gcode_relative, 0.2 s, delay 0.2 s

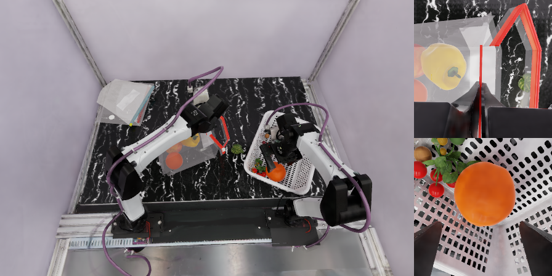R 192 -269 97, 11 9 -99, 32 -95 -4, 87. L 327 32 217, 71 3 -71, 16 -98 12, 1. Camera -176 37 954, 51 -2 -86, -3 -100 0

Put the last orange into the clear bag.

T1 G91 G1 X0.8 Y-0.1 Z-7.7 A0.0 B-0.2 C0.0 S87.8
T2 G91 G1 X0.0 Y0.0 Z0.0 A0.0 B0.0 C0.0 S0.0
